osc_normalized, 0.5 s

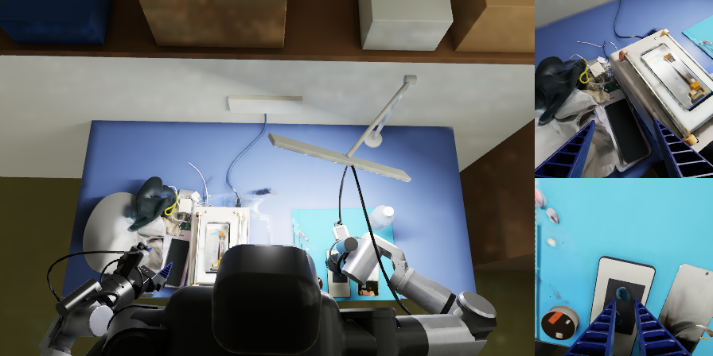R 204 -261 37, 13 7 -99, 26 -97 -3, 24. L 192 278 190, 63 -39 -67, -51 -86 2, 73. Camera 50 -23 1340, 32 0 -95, 2 -100 0

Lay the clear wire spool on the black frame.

[0.000, -0.463, 0.530, -0.008, -0.224, -0.281, 0.53, 0.000, 0.000, 0.000, 0.000, 0.000, 0.000, -0.40]
